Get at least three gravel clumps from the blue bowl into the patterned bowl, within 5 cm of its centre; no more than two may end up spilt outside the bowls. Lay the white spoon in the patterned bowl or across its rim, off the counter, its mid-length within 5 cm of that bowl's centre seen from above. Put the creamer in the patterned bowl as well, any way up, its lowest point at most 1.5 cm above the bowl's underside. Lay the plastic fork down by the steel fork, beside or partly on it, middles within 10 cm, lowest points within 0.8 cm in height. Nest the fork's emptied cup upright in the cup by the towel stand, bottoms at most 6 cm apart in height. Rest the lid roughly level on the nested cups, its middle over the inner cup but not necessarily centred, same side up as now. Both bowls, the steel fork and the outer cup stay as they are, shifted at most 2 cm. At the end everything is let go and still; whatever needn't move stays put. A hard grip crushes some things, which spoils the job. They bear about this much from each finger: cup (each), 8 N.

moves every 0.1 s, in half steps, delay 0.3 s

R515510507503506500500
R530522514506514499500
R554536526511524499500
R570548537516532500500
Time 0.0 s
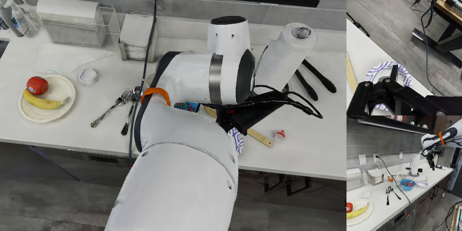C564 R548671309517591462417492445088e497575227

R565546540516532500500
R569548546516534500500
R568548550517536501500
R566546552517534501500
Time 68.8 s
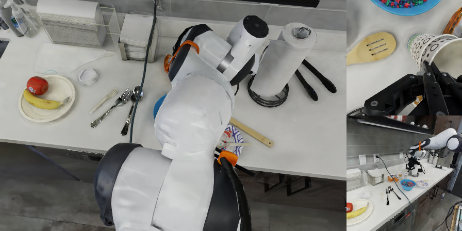C564 R542699382484596522449473582005e505598264

R502504504
hold
hold
hold
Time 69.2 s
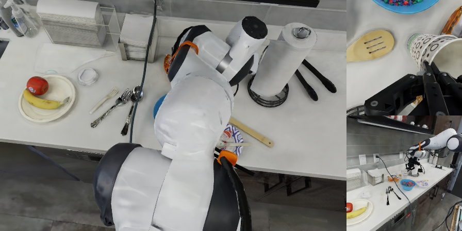C564 R542699383485596523447472580004e505598264

hold
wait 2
R498498499499500502521
R498498499499500502521
R498498499499500502521
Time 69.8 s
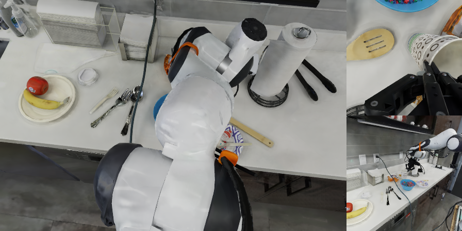C564 R542700383485596524447472580004e505598264

R498498499499500502512
hold
hold
hold
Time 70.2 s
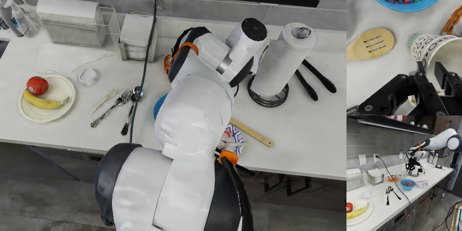C564 R542700383485596524447472580025e505598264

hold
hold
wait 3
R504478495
R508458491
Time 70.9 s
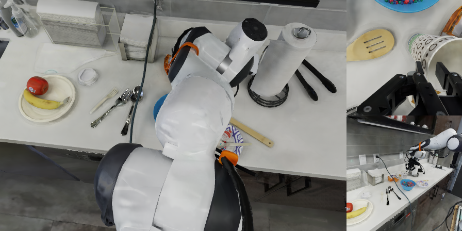C564 R542700383484596524447472580026e505598264

R485430487
R461408484
R435422485499496494540
R413444486500492490540
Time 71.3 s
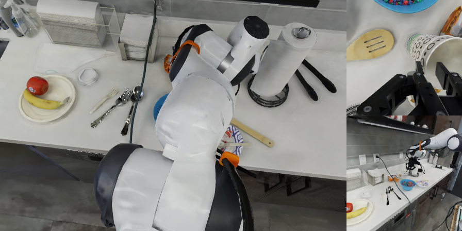C564 R542697382483596524447471580026e505597263

R405472484499490486540
R401496481500488484540
R407506484501488483540
R412510487502488481533
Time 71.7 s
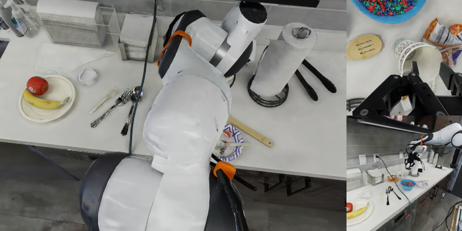C564 R533684383482595525444469577042e502592259

R442510489503492484525
R442508492504492483516
R439506492505490484508
R427504495507488482500
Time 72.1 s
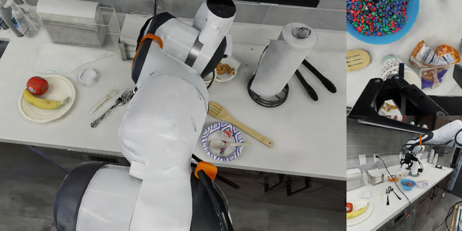C564 R517683382484596523436472572076e497589256

R443504494505492484500
R437504495505492484500
R434504495507490482500
R423504496507488482500
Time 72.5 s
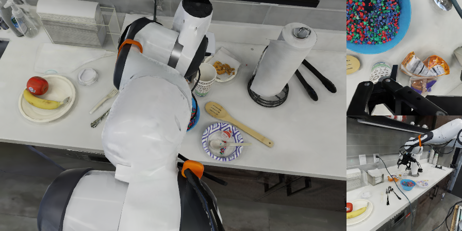C564 R507684382487596523430475567088e493587254

R443504497507492485500
R437504498507492485500
R436502499508490484500
R423502499508486484500
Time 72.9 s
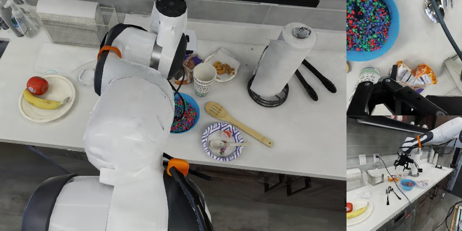C564 R495684382490597523424478562088e490587253

R439502499509490486500
R435504501509490486500
R433506502509490486500
R421508505510488485500
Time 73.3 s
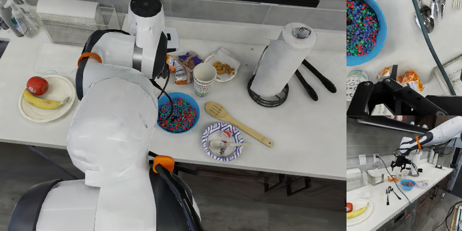C564 R484684383493597524419481556088e487586253

R439508505507490488500
R436514512509490486500
R435520519509490486500
R423526528510488485500
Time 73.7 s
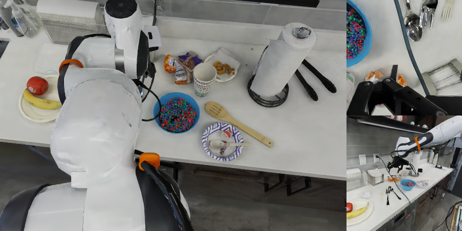C564 R473684383496597524415483550088e484586253

R439524527509490489500
R434530536509490489500
R433532544509490489500
R424538552510490488500
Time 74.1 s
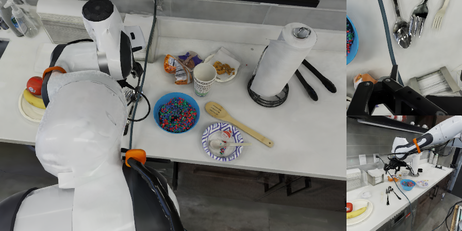C564 R463685382498597525411487544088e481587253

R438532547509492489500
R437538552509492489500
R435542558510492490500
R428548563510492490500
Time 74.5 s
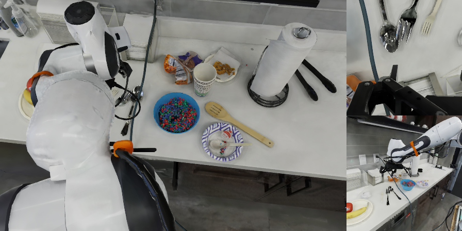C564 R454688384500597526409489539088e477590256

R443540554510494490500
R439544556510494490500
R435546561510492490500
R427552564510492490500
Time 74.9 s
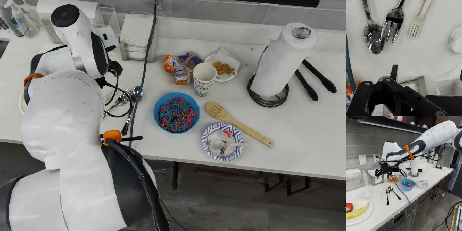C564 R445693389501596527407491535088e473595261

R442542556509494492500
R439546556508494491500
R438548557509492489500
R431552560507492488500
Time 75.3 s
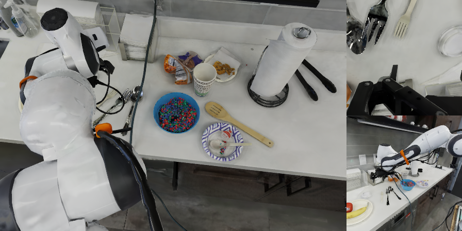C564 R436699394502596528405493531088e469602266

R442544548506494489500
R444542547506494489500
R450538545506494489500
R455534543506496489500
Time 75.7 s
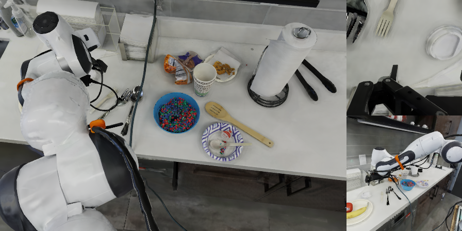C564 R428705399503595530404494527088e465610271

R457532540506496489500
R461528535506496492500
R470522530506498492500
R476520527506498492500
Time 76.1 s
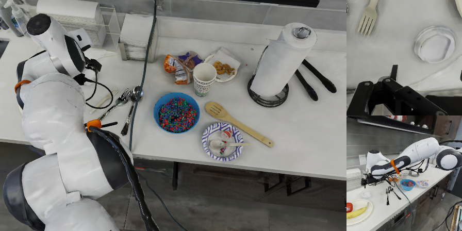C564 R422709403504595530403496524088e461618275

R478518523506498492500
R478516521506496492500
R476518519505496491500
R475518518505496491500
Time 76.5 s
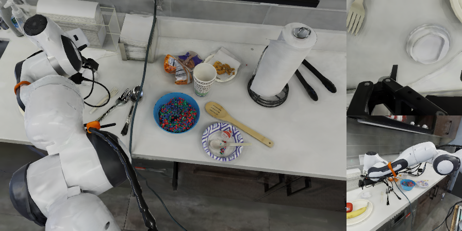C564 R418712406504595531403497523088e459624277

R476518517505496491500
R480516515506496492500
R486514514506498492500
R491510511505498494500
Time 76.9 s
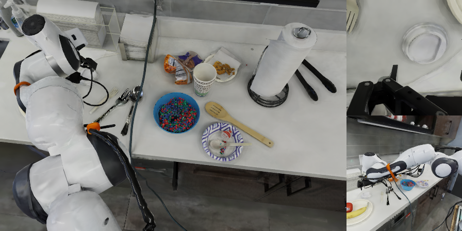C564 R416713407505595531403497523088e458628278

R492508509505498494500
R494508508504498493500
R494508508504498493500
R492508506505498494500
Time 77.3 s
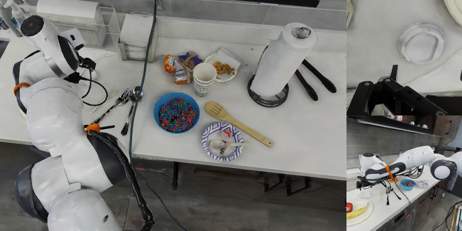C564 R415714408505595531403497522088e458631279

R493506505
R497504503
R499498504
R502496504
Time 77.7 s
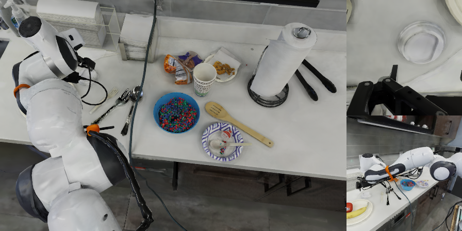C564 R414714408506594532402500521088e457632279

R502496504
hold
hold
hold
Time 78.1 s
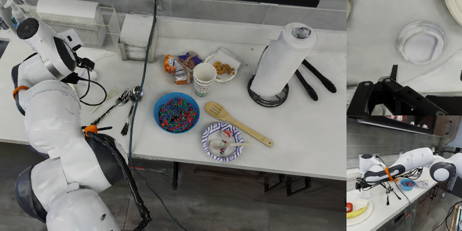C564 R414715409508594533402501521088e457633279

hold
hold
R500502497
R501504496
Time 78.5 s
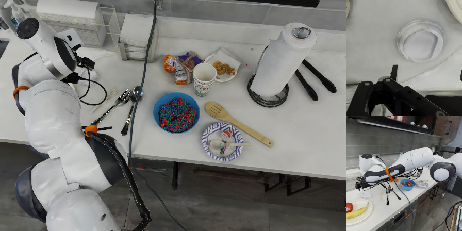C564 R414714409508594534402500521088e457633279

R501524496
R503544497
R503560500
R503562503
R503554505
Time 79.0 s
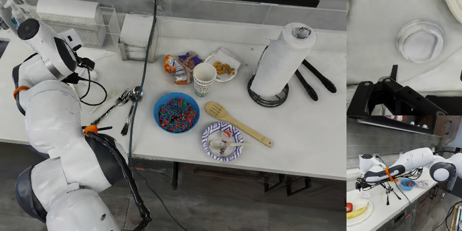C564 R414715409507594534402500521088e457633279

R504542508
R503530513
R503520515
R502512517
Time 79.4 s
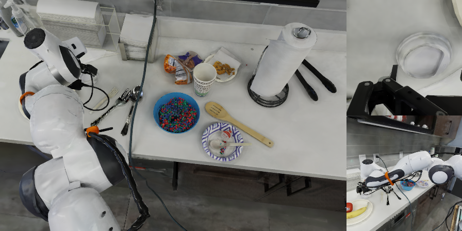C564 R414725408507594533402500521088e456637280

R500510518
R499512517
R499516517
R500518516
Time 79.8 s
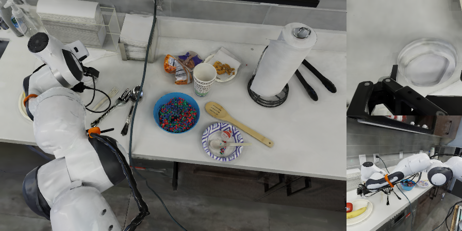C564 R415728409508594533402501521088e456640280

R500514516
R500506513
R501500511
R501498508
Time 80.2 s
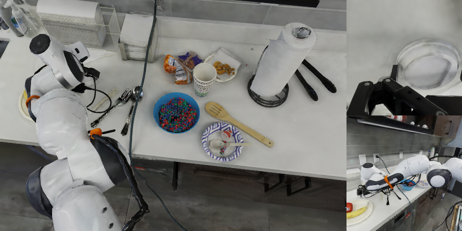C564 R415731410508594533402500521088e456642281

R502498507
R502498507
R502500504
hold
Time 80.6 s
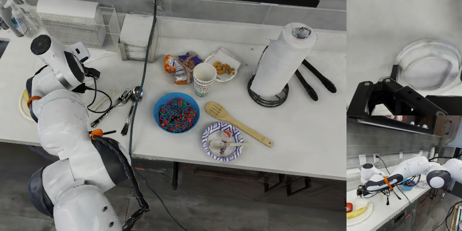C564 R415731410507594534402500521088e456644281

hold
R498500496
R498500496
R497500497
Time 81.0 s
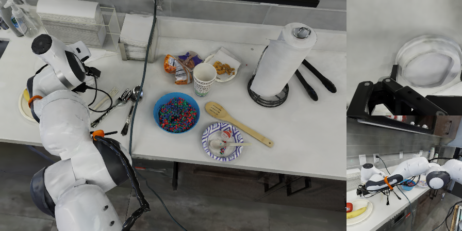C564 R415731412507594535402500521088e457645281

R497500497
R497500497
hold
hold
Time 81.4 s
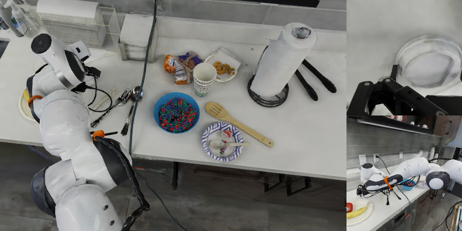C564 R415731411508594534402500522088e457646282

hold
hold
hold
hold
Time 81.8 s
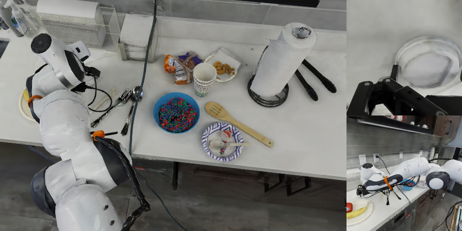C564 R415731411507594534402500521088e457646282

hold
R500498497
R499496494
R499496494500500500460
R499496494500500500460
R501496496500500500460
R501502493498500499460
